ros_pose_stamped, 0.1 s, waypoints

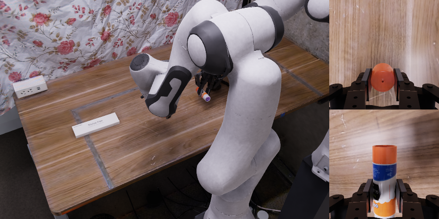R 512 -11 79, -13 35 -93, -22 -92 -32, 25. L 451 216 114, 12 -35 -93, -99 -3 -12, 25. Camera -398 695 1032, 64 -36 -68, -49 -87 -1
right_pose: {position: {x: 0.5124, y: -0.0110, z: 0.0790}, orientation: {x: -0.977, y: 0.096, z: 0.084, w: 0.173}}
right_gripper: {position: 0.0254}
left_pose: {position: {x: 0.4506, y: 0.2159, z: 0.1137}, orientation: {x: 0.695, y: -0.693, z: 0.171, w: 0.083}}
left_gripper: {position: 0.0251}

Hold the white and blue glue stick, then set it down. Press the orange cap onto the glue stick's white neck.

right_pose: {position: {x: 0.5086, y: 0.0008, z: 0.0851}, orientation: {x: -0.950, y: 0.203, z: 0.126, w: 0.201}}
right_gripper: {position: 0.0000}
left_pose: {position: {x: 0.4538, y: 0.1937, z: 0.1273}, orientation: {x: 0.693, y: -0.690, z: 0.189, w: 0.090}}
left_gripper: {position: 0.0003}
